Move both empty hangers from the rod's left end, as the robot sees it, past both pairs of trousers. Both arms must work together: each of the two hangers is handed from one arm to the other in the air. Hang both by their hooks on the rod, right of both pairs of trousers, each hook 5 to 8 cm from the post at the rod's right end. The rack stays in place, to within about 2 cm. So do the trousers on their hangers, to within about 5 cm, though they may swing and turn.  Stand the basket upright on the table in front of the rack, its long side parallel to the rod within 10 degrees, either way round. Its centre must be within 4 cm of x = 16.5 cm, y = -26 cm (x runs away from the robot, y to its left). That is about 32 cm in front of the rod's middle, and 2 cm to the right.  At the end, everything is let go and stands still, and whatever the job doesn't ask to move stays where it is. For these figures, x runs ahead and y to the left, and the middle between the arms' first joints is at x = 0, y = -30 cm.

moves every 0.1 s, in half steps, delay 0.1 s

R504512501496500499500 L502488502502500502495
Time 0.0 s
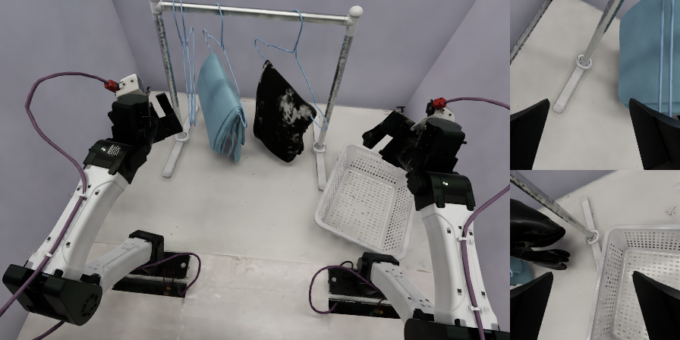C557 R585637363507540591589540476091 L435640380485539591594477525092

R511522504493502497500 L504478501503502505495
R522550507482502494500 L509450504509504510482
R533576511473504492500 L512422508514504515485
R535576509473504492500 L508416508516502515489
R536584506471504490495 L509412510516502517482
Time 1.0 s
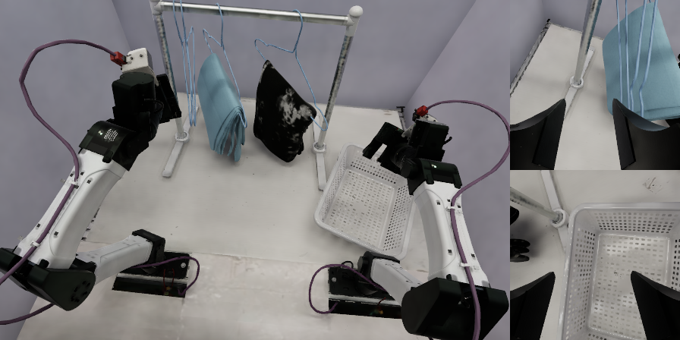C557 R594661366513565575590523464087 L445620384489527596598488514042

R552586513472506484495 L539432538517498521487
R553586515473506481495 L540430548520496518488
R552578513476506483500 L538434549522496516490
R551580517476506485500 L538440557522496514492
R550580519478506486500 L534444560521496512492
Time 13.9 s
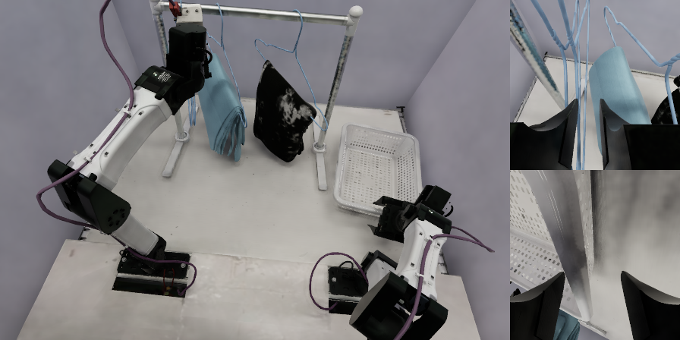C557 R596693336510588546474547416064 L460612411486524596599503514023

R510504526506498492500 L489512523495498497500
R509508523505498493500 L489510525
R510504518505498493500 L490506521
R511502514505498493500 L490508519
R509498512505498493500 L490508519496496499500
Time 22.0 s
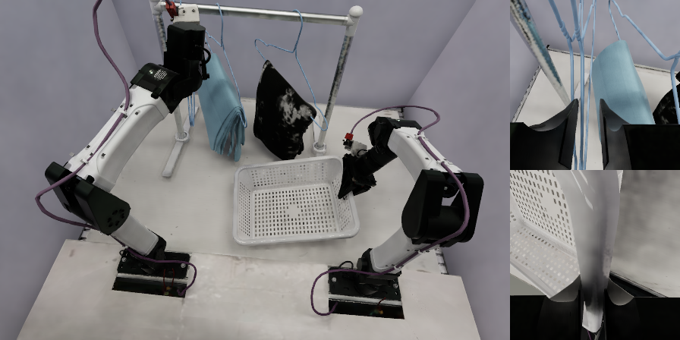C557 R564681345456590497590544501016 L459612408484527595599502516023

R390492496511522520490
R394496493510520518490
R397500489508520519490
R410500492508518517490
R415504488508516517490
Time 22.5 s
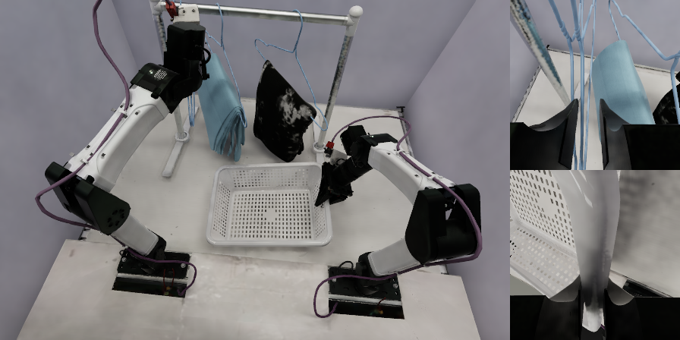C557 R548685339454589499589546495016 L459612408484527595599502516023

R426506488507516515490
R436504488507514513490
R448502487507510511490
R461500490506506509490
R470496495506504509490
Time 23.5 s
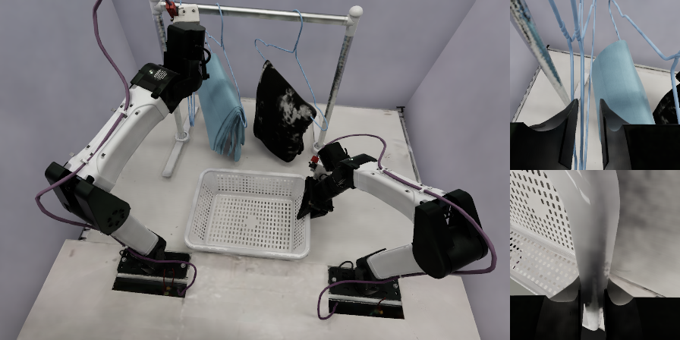C557 R538693333452588500587548491016 L459612408484527595599502516023

R485502505506502509490
R483504508506502509490
R483504508506502509490
R483500508506500509490
R483496508506500509490
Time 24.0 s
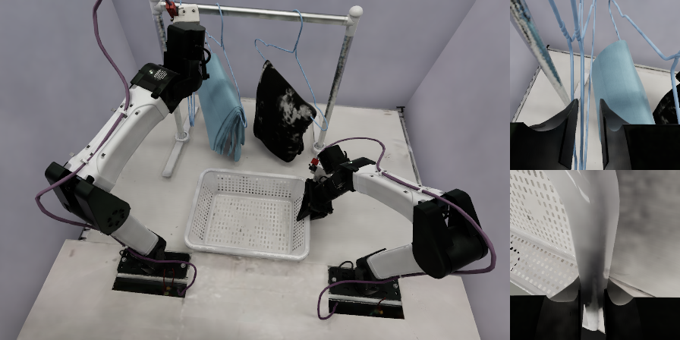C557 R538695333452588501587548491016 L459612408484527595599502516023

R484494510506500509490
R484494510506500509490
R484494510506500509490
R484494510506500509490
R486496509506500507490
R486496509506500507490
R489496507506500507490
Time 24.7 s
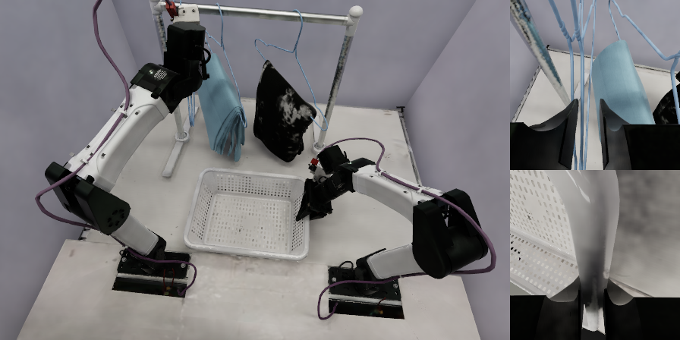C557 R537695334451587502587549491016 L459612408484527595599502516023

R493496506503500505490
R497496503
R498496502
hold
hold
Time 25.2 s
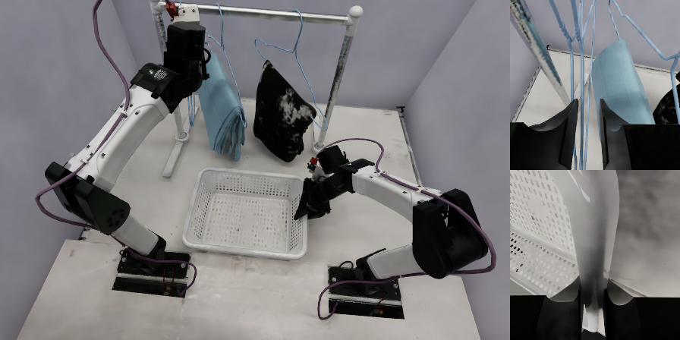C557 R536695334449586503586551491016 L459612408484528595599502516023

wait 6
L497502507
L494502512
L493506522
L492508528
L492504527
L494500526
L495494522
L493492524
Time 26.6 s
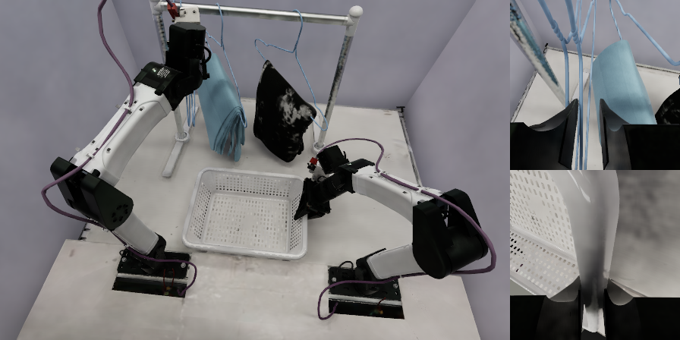C557 R536695334449586503586551491016 L459615412484529594599502516023

L493490522
L493488524
L495486524506502499500
L494482520506502499500
L495476513508502498500
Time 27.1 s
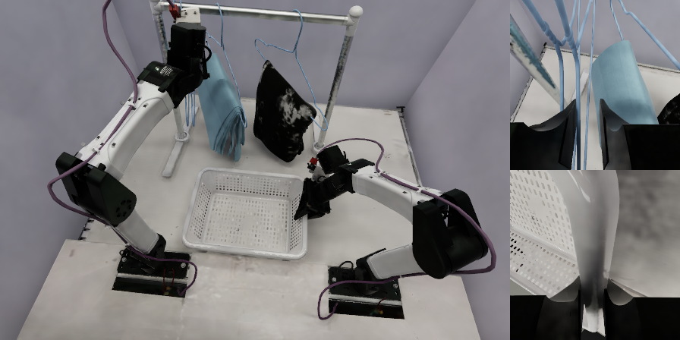C557 R536695334449586503586551491016 L458618415484531594599503516023

L496472509508502498500
L495472507508502500500
L495472505508500500500
L493472506508500500500
L495476503506500499500
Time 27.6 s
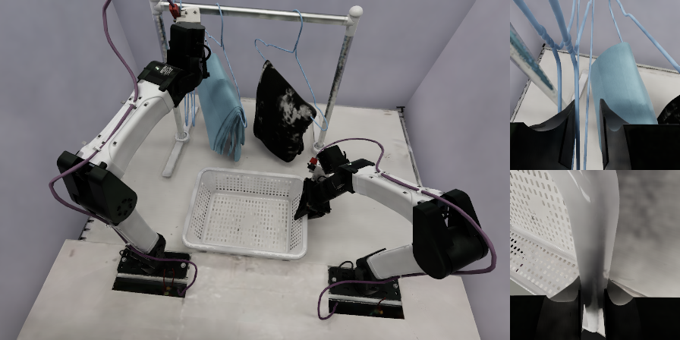C557 R536694334449586503586551491016 L458617416485530594599502515023

L495482503
L498492500
hold
L502506500
L502506500
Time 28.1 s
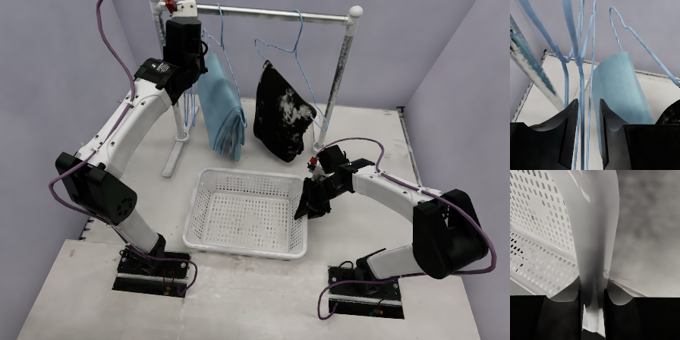C557 R536694334449586503586551492016 L458614417485527595599501515023

L502506500
L502506500
L502506500
L502506500
L502506500
L500504500
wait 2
R500500500500500500529 L500502498500500500478
R500500500500500500529 L500502498500500500478
R500500500500500500527 L500502498500500500486
R503504497
R503508495
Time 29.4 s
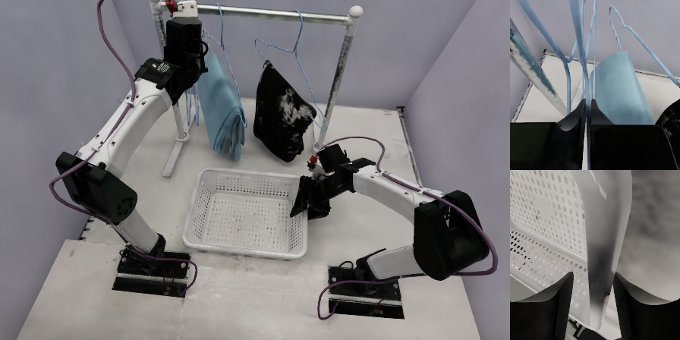C557 R535693335448585504585552492044 L458615417485527595599501515004

R503508495
R503508495
R514500489495500497500 L499498496498500500497
R522490481493498495500 L499492494
R534464480495496497500 L500474490496498501497
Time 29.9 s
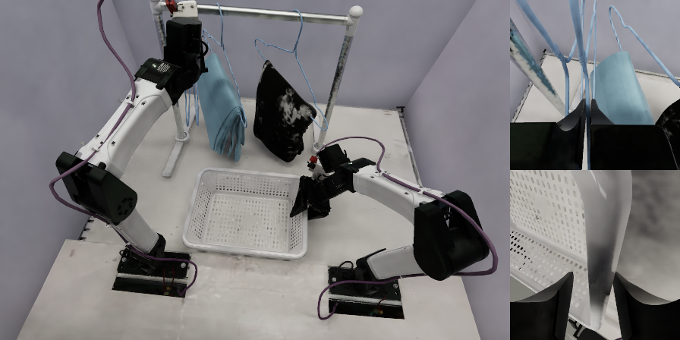C557 R536693334449586503585551492044 L458615417485527595599501515004

R543436482500492498500 L499456486
R537416492512488506500 L501438475
R529412491521482512500 L498434466
R518422481526476515500 L505444441502498502497
R514430478528472516500 L509454424
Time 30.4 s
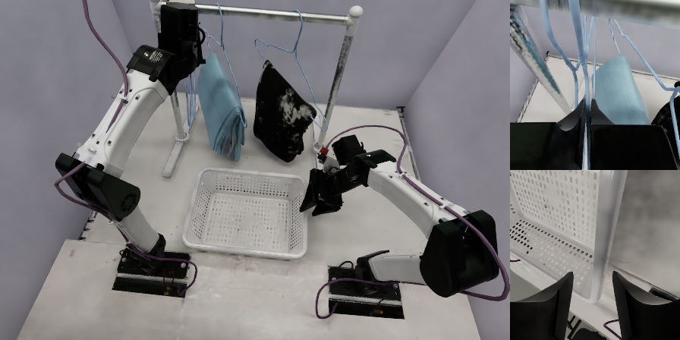C557 R542679334445583509584555500044 L458605413486528595599502514004

R506450482523476513500 L505472433
R503454485523476513500 L496462419504496499497
R501456487523478513500 L483452407509494496497
R502452491524478515500 L484452401509496496497
R503446493528478514495 L486456392509498496497
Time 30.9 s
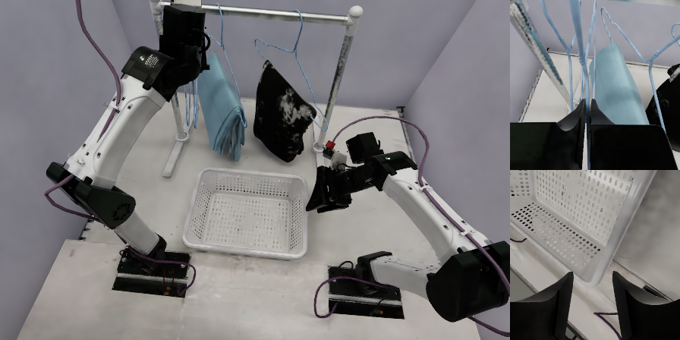C557 R543670331438577514578560519044 L462602400489528595599505510004

R503444493528478514495 L485462397507498496497
R503446493528478514500 L483472399506498499497
R502444498530480514500 L481476400504500499497
R502444500531482511500 L481478400504500499497
R500444502531484511500 L479478400504502499497
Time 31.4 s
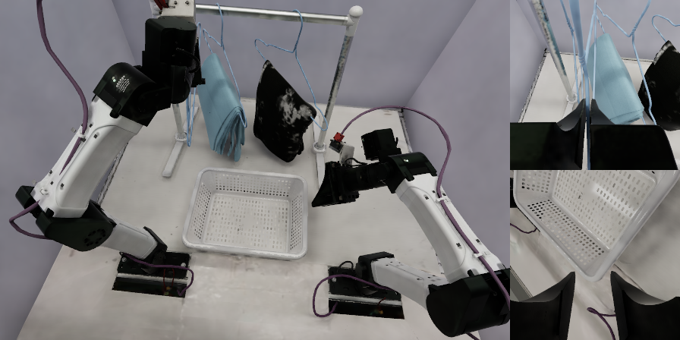C557 R544661331431569521571560537040 L463595382496524597600503504004

R501440506533484511500 L479484400504504499497
R502438510535486509500 L482490402504508501497
R503440512535486509500 L483494406502510502497
R503430512541486509500 L493496415502520500497
R503422514545484510500 L501498424502528500497
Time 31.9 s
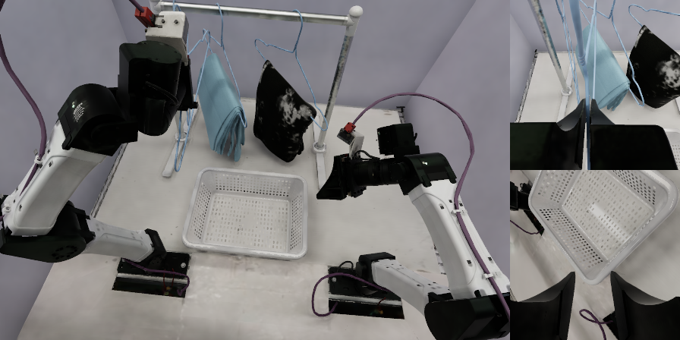C557 R545650333426560530565553554040 L466592362510521597599502489004

R504412516549484509500 L512502446502536500497
R502408516554482510500 L524504462502542500497
R502410516554482510500 L534506480502546500497
R502410516554482510500 L548502487502552500497
R502408518556482510500 L553504490502554500497
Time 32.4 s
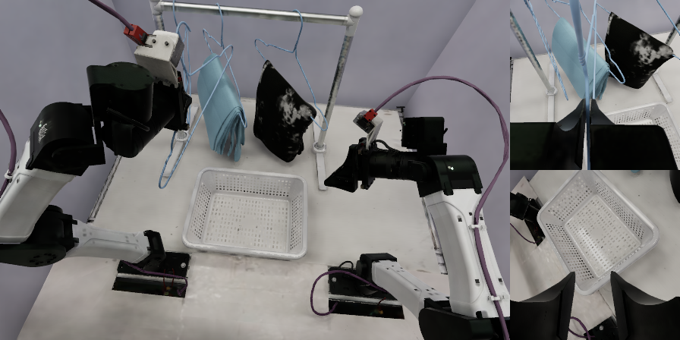C557 R546634335421545541559538571040 L469594355533522592594502466004

R501404522558482509500 L557502487503558497497
R497406523554480510500 L556504485503562497497
R491406523549478509500 L554502484505564495497
R483410524543476509500 L553498482507564494497
R476418528535476509500 L557498479507566494497
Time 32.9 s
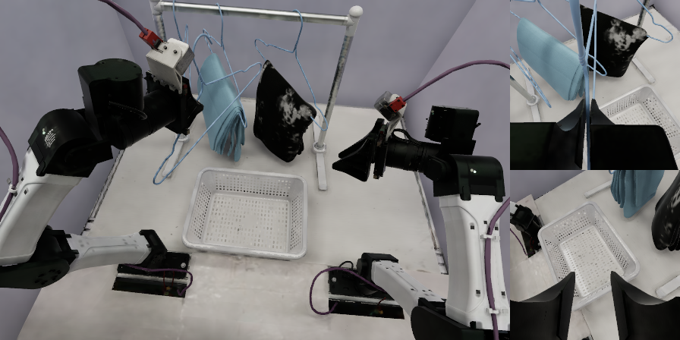C557 R546617337415528544550519584040 L474600356555526579582501442004

R472424529530476507500 L558496475507568494497
R469424527528476508500 L556494475508566492497
R465424524526474506500 L554496475509566494497
R465428524526474506500 L554500477509566494497
R466444524520478506500 L550502478509566496497
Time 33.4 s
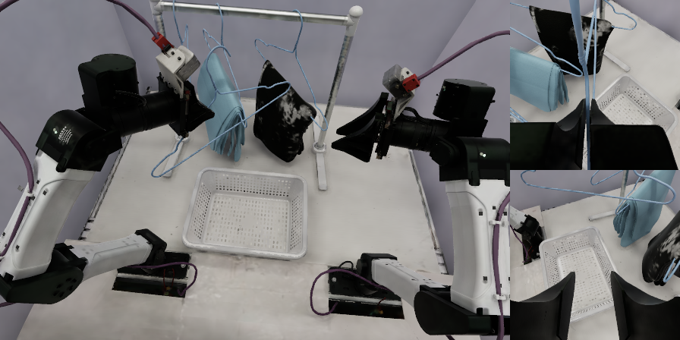C557 R541603341409518537538505592040 L480603354578526557560498420004

R468460522513482505500 L549504481509566496497
R468476520507484505500 L545506480509564496497
R467482518505486503500 L542506478509564496497
R467488518503488503500 L540510477507564496497
R468490520501488504500 L536510477507562496497
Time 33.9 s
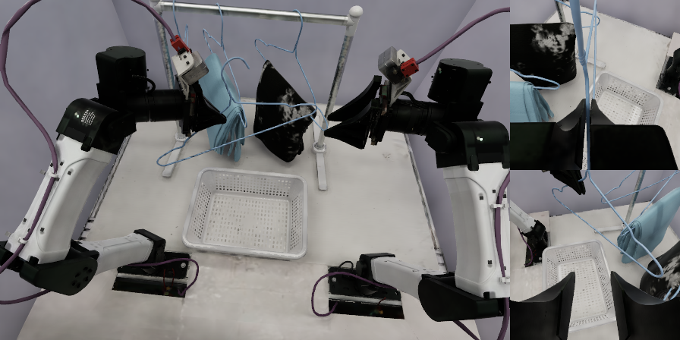C557 R536599343405514528528501596040 L487607353592525529531497405004

R468492520500490502500 L534512476505562495497
R466492522500490502500 L529510473505560495497
R466492522500490502500 L526502471505558495497
R466494524502492502500 L524498470505556495497
R469494526502494502500 L519496473503546495497
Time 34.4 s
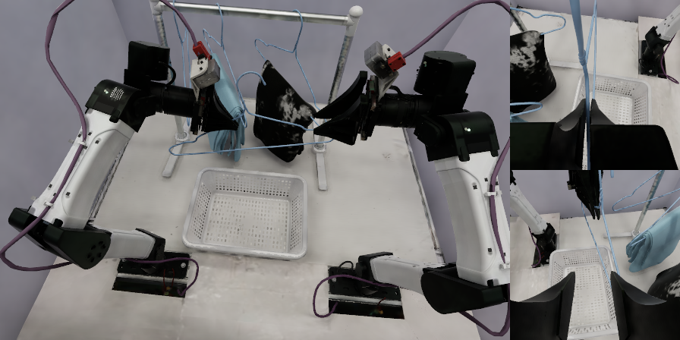C557 R530597343403513519520502598040 L493612354597526500501498400004

R467496528502494502500 L515496474501536494497
R466504530504498499500 L508492472499524494497
R462514531503500497500 L504486472501518494497
R460528532503502493500 L501480475500514492497
R462540531501504494500 L501482477498512492497
